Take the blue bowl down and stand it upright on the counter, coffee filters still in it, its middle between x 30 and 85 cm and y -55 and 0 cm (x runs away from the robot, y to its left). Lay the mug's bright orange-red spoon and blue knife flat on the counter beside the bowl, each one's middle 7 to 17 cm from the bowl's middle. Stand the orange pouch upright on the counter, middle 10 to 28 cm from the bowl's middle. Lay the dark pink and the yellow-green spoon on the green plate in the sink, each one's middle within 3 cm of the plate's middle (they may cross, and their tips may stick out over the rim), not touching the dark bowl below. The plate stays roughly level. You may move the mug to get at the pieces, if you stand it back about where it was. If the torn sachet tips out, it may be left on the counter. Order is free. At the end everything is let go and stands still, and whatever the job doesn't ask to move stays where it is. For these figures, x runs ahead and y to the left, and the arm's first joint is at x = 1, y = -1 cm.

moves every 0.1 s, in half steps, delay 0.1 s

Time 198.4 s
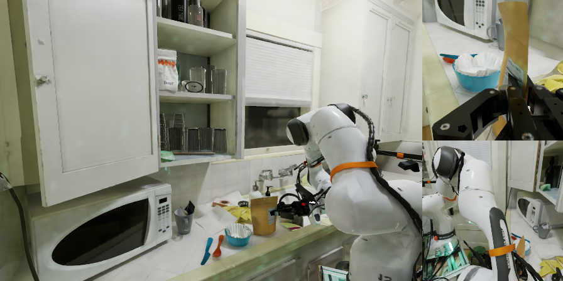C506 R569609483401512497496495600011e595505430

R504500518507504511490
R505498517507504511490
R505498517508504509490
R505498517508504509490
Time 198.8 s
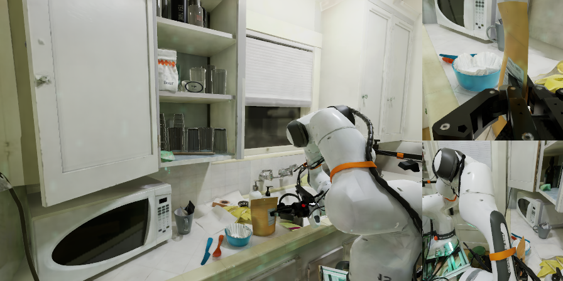C506 R569610483401511497496494600011e595506431

R505498517507504508490
R505496517507504508490
R505496517507504508490
R505496514505502507490
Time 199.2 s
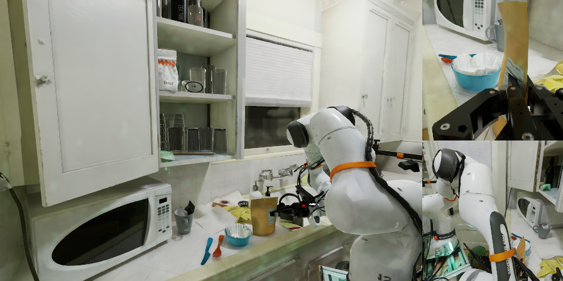C506 R569610484401510497497493600011e596507431

R503496510503502505490
R501496506
R500494503
R500494500
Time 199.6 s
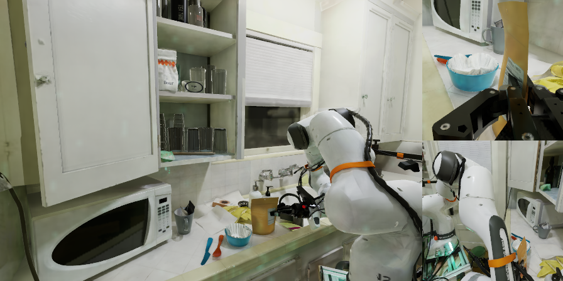C506 R570611485400508499498491600010e597508432

R498494499
R498494499
R498494499
R498494499
R498494499
R500496497
R498496499
R498496499
R500496497500500500540
R500496497500500500540
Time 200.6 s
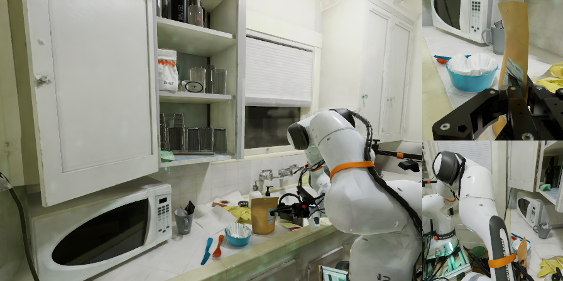C506 R570610486400507499498491600010e597508433

R500496497500500500540
R501500498500500500532
R501502498498500499524
R500504497498500499516
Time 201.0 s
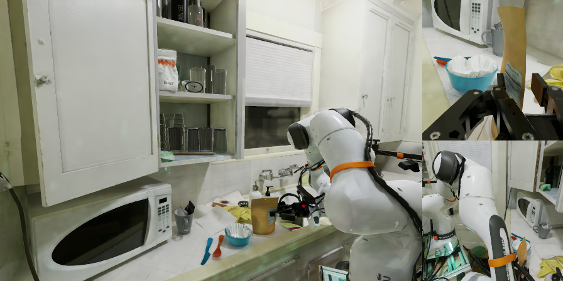C506 R569609486400507499498491600041e597508432

R500504497498500499507
R500504497
R500504497
R501502498
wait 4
R516500500
R531498499
R558490500
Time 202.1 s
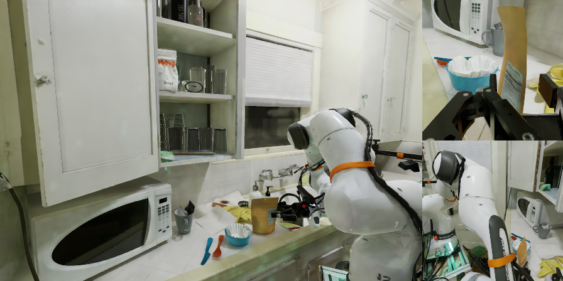C506 R570610485400507499498492600053e597508432

R583484501
R587480502
R594452503
R596430501
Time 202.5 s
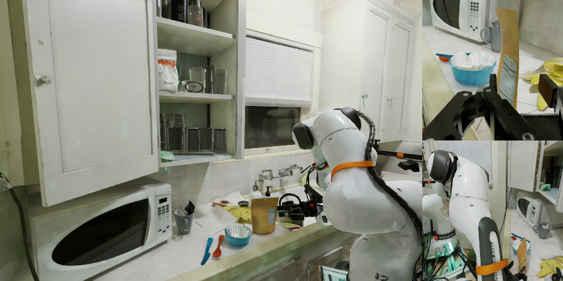C506 R580608486400508501500492600053e602508432

R587398502502494501500
R580372502502494501500
R552398502500494500500
R526434500500494500500
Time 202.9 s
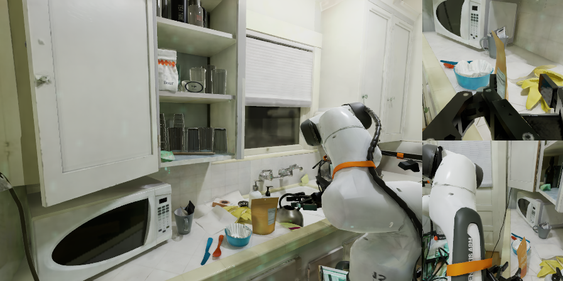C506 R594595486400507501501491600053e607504429

R505472497500494500500
R495494493499494502500
R493504492499494502500
R495504493499494502500
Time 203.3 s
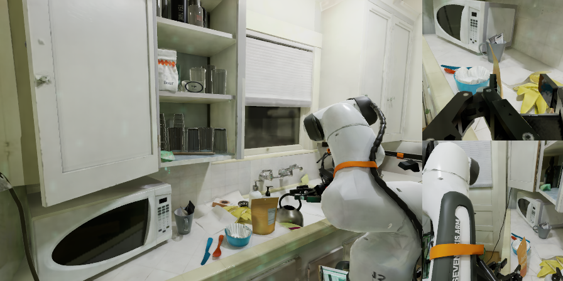C506 R596589487400508501500491600053e608500426

R494504495499494502500
R497504498
R500504500
R503504502
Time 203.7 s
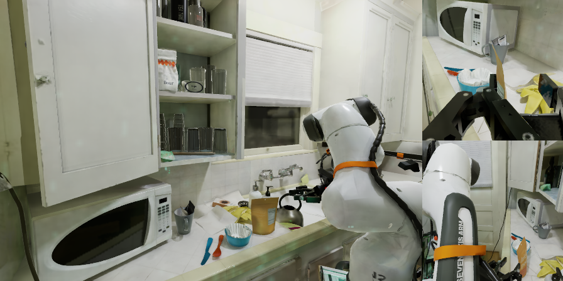C506 R595589486400507499499492600053e608500426

R505502504
R506500502
R504500501
R503500500
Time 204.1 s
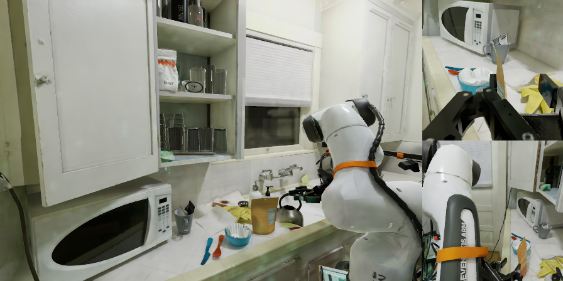C506 R595589486400507498498492600053e608501427

R501500498
hold
hold
hold
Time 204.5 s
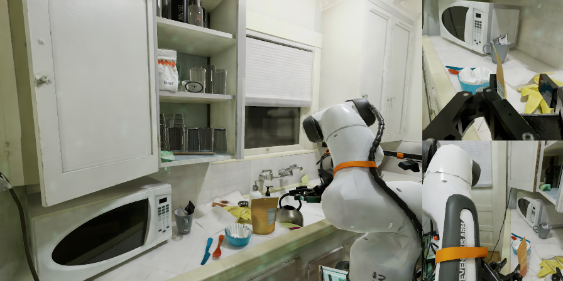C506 R596589486400507498498492600053e608501427

hold
hold
hold
hold
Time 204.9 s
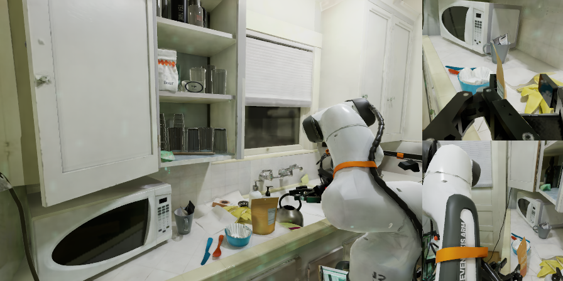C506 R596589486400507498497492600053e608501427

hold
hold
hold
hold
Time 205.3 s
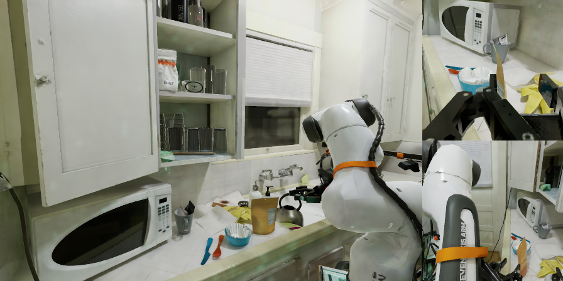C506 R596589486400508498497491600053e608501427

hold
hold
hold
hold
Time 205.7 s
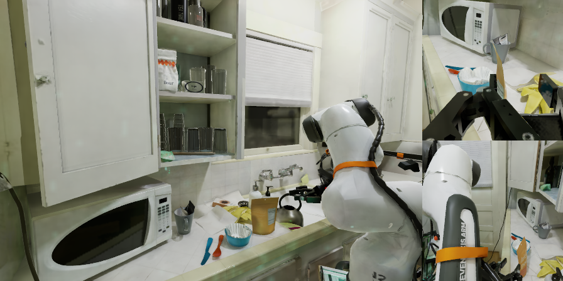C506 R596589486400508498497491600053e608501427

done
